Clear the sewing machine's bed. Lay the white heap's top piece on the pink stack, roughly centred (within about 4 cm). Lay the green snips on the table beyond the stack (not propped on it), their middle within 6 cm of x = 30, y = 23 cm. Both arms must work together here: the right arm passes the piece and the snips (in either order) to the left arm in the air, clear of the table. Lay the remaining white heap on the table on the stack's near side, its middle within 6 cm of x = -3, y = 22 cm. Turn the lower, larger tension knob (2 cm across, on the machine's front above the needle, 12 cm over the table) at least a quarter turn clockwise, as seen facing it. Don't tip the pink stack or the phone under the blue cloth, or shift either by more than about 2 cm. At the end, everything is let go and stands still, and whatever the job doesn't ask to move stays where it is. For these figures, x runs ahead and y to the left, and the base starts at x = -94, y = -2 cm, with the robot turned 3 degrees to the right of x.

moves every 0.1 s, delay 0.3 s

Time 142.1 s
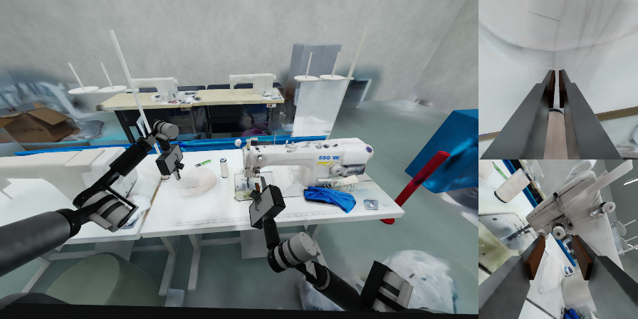C537 R521624371494500600550413503034e598661276 L419653404505600499484500401004e383606333 E500537

L492492495502497511500
L487499492502495517494
L486502490502496519504
L485502490502496519505
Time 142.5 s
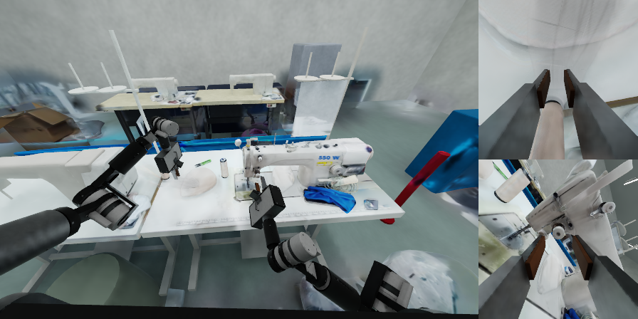C537 R521624371494500600550413503034e598661276 L416648403496600500487500401018e384605334 E500537

L489502492501496515506e511506498
L492501494501497511500e511506498
L497501497501499505500
hold
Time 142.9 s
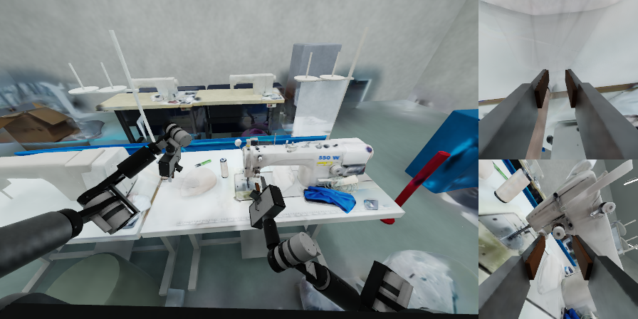C537 R521624371494500600550413503034e598661276 L410649399470595502493500400022e387606334 E500537

hold
hold
L494499500500498504485
L489499499500496509485
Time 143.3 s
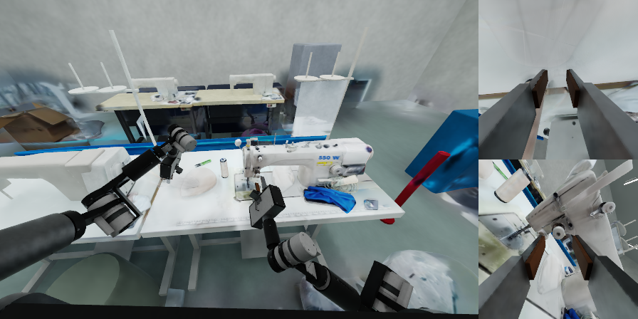C537 R521624371494500600550413503034e598661276 L410649398466594502494500400024e389607333 E500537

L493502499500498506494
L497505500500499502500
L498504500
hold
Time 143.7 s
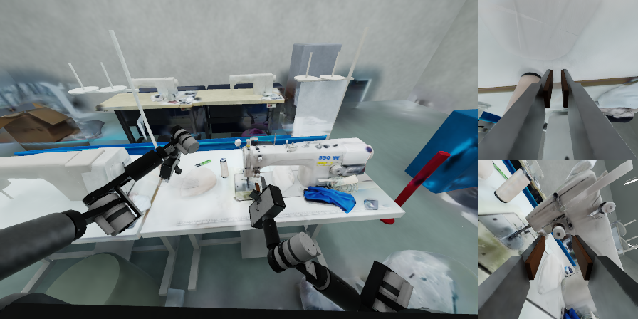C537 R521624371494500600550413503034e598661276 L407650398458591501497500400009e390607334 E500537

hold
hold
L500501500
L501502500
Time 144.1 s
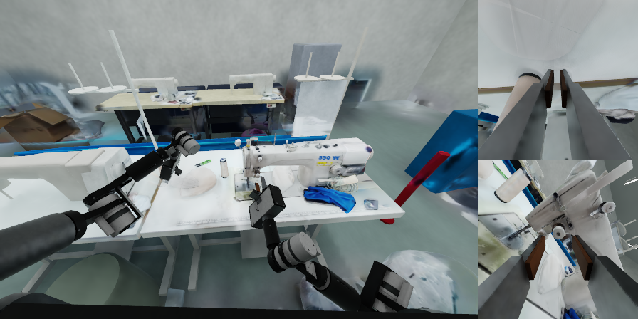C537 R521624371494500600550413503034e598661276 L406651398458591501498500400008e390607333 E500537

hold
L500502499
L500502500
L500502500
L500502500
L500502500
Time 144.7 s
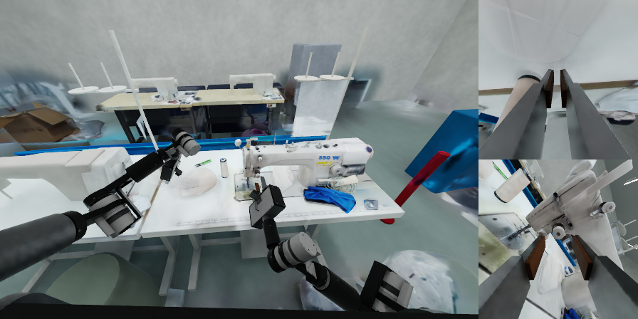C537 R521624371494500600550413503034e598661276 L406652398458591501498500400008e390608333 E500537

L500502500
L500503500
L500503500
L500500500
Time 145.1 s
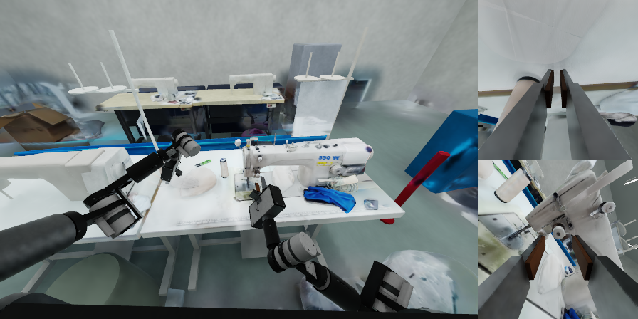C537 R521624371494500600550413503034e598661276 L406653398458591501498500400008e390608333 E500537

hold
hold
L500499499
L500498499
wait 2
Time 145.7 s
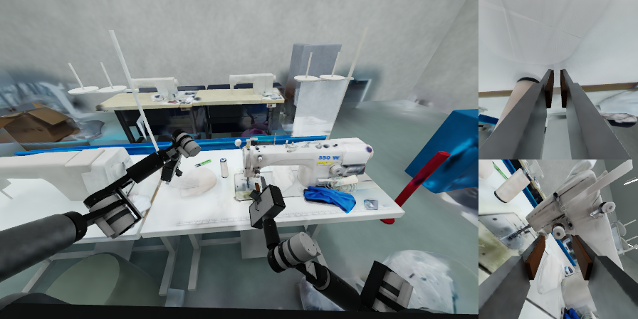C537 R521624371494500600550413503034e598661276 L406653398458591501498500400008e390608333 E500537

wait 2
L502500500
L504500501
L507499501
L509499501
L510500501
L509500501
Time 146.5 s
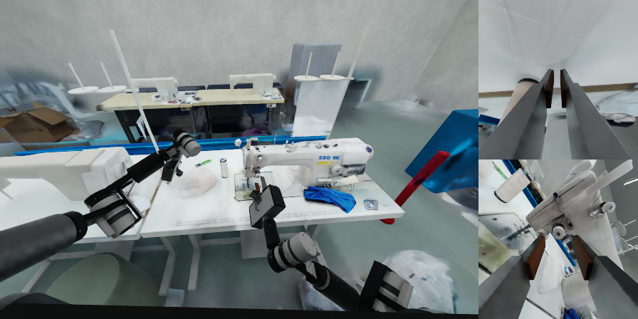C537 R521624371494500600550413503034e598661276 L408652398458591501498500400008e391608333 E500537

L509500501
L510500501
L508499500
L505499500
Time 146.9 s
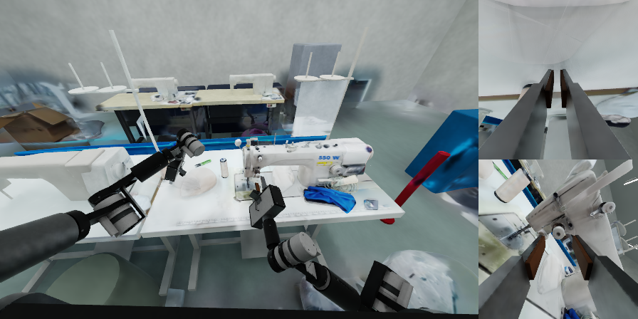C537 R521624371494500600550413503034e598661276 L412652398458591501498500400008e394607334 E500537

L502500500
hold
hold
hold
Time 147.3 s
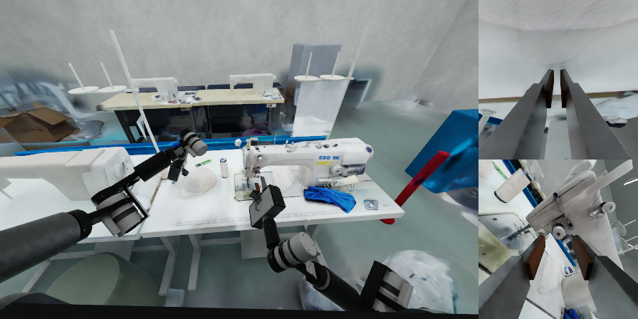C537 R521624371494500600550413503034e598661276 L414652398458591501498500400008e396606334 E500537

hold
L500497500
L499494500
L502493502
L505494503
L509497504
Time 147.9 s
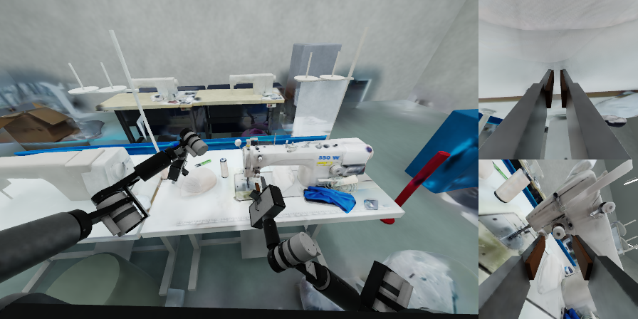C537 R521624371494500600550413503034e598661276 L414651398458591501498500400008e397605334 E500537

L511499505
L506503502
L501506500
L500506500
